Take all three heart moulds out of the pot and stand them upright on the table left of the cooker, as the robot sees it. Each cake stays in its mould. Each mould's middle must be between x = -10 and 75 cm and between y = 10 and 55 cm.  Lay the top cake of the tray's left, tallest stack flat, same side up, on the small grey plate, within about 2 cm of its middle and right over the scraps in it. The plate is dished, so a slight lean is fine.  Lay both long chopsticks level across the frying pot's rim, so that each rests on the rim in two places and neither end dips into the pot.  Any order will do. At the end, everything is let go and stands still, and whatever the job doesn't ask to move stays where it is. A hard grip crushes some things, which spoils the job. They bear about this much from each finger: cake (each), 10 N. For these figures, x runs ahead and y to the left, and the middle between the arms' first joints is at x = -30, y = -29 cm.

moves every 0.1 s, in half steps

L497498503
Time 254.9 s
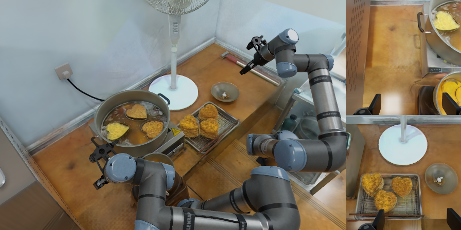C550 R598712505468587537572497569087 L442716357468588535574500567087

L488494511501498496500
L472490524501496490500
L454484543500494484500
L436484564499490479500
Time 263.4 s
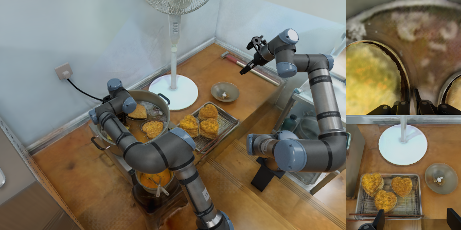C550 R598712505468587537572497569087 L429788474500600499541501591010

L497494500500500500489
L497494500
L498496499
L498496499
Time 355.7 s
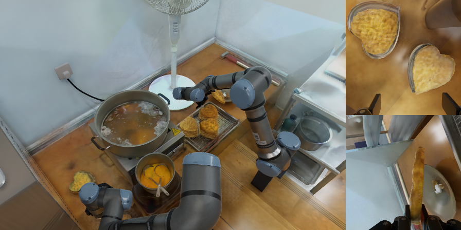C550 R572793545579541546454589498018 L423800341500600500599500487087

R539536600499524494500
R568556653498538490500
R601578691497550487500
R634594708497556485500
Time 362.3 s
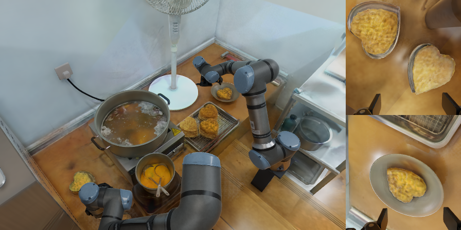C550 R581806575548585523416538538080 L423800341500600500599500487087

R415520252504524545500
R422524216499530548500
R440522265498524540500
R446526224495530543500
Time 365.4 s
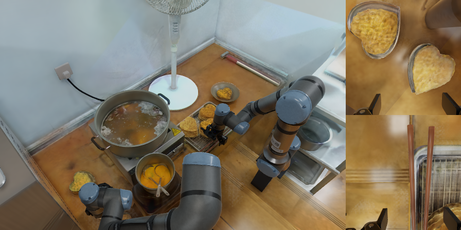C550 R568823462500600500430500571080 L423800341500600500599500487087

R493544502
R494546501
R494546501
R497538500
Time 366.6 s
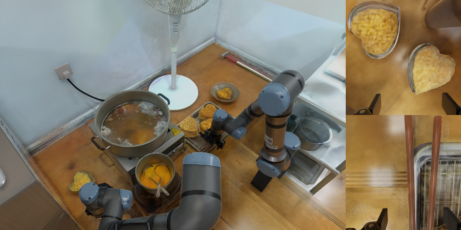C550 R567835462500600500430500571074 L423800341500600500599500487087

hold
R500502500500500500460
R500500500500500500460
R500500500500500500460
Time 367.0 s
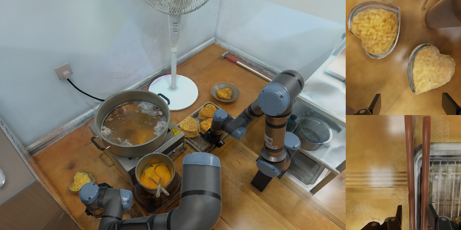C550 R567835462500600500430500571036 L423800341500600500599500487087

R500500500500500500460
R500500500500500500469
R500500500500500500483
R503494500500500500484
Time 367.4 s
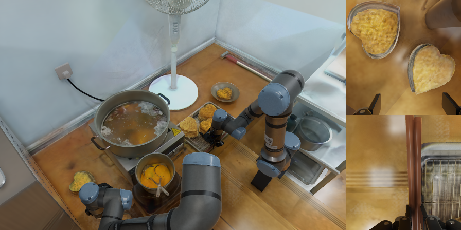C550 R567835462500600500430500571016 L423800341500600500599500487087

R503494500500500500484
R503494500500500500484
R502496501
hold
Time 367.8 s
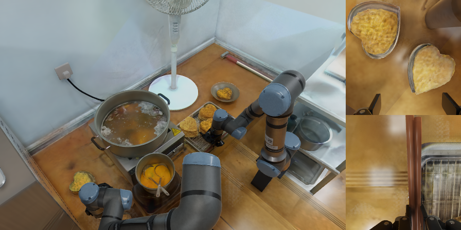C550 R567834462500600500430500571016 L423800341500600500599500487087

hold
hold
R500476500
R498452499
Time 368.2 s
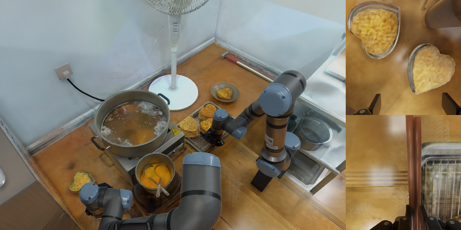C550 R568833462500600500430500571016 L423800341500600500599500487087

R498410499500498500490
R497376500500496500490
R498348499500480500490
R498332499500466500490
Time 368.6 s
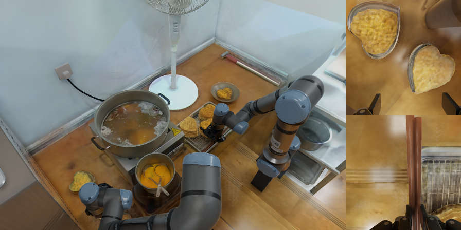C550 R567823462500600500429500570016 L423800341500600500599500487087

R501324498501454498490
R501320498503446500490
R501318498503442500490
R501318498503440500490
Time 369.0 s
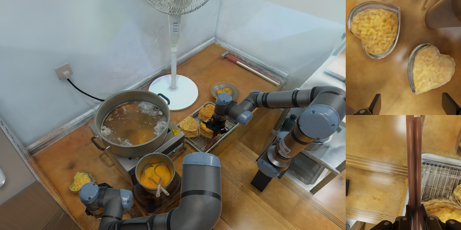C550 R567799463500600501415500553016 L423800341500600500599500487087

R501360498503454500490
R501404498500470500490
R501446498500482500490
R500474500500492500490
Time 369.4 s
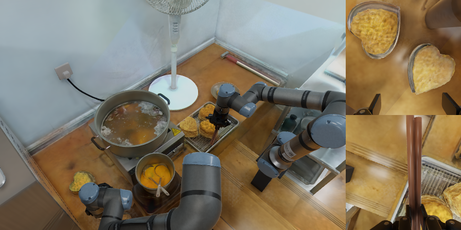C550 R567785462500600501408500539016 L423800341500600500599500487087

R500488500
R499494502
hold
hold
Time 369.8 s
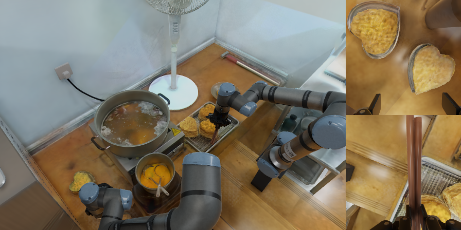C550 R567784462500600501407500538016 L423800341500600500599500487087

hold
R493498502500498500490
R474486509500492500490
R442470519500484500490
R406450528500474500490
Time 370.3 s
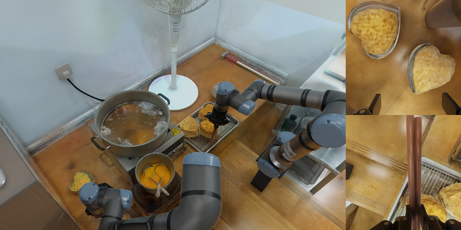C550 R566783463500600501407499536016 L423800341500600500599500487087

R366432536500464500490
R330420538501454498490
R297414537501446498490
R273414529501440498490
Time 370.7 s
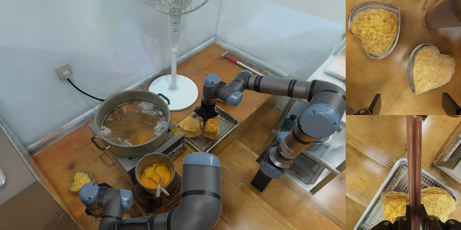C550 R549774468500600501402499521016 L423800341500600500599500487087

R254420517501436498490
R246430499501434498490
R305452494501450498490
R309464479503450500490
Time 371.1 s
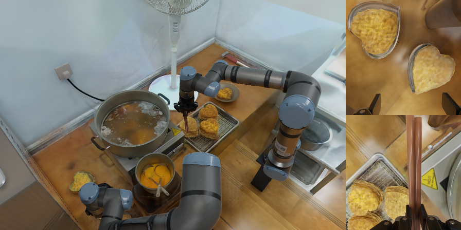C550 R520764470500600502400500495016 L423800341500600500599500487087

R317474470503452500490
R316480459502452501490
R325486453500454500490
R351492454500460500490
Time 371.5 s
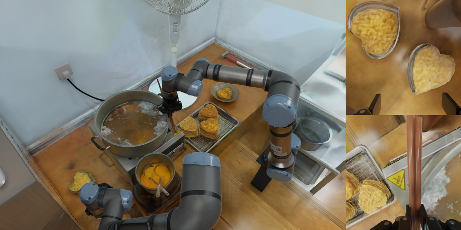C550 R498761467499600503403500475016 L423800341500600500599500487087

R389496462500470500490
R428500471500480500490
R460502482501488498490
R481502489
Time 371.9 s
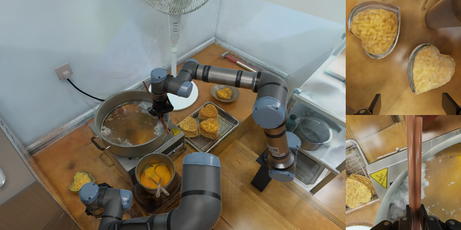C550 R485760463498600503407499464016 L423800341500600500599500487087

R489504494
R495504496
R498504499
hold
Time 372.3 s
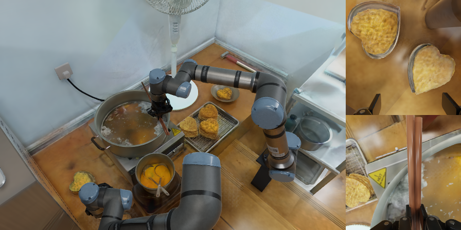C550 R484760462499600503407500463016 L423800341500600500599500487087

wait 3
R500512500
R500524500
R500524500
R500530500
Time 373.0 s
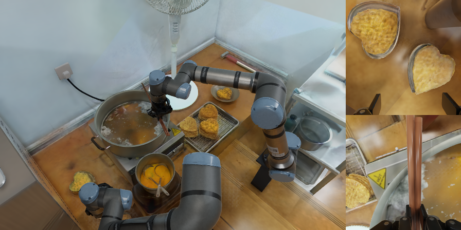C550 R484762462499600503407501463016 L423800341500600500599500487087

R500536500
R500528500
R500522500
R500512500
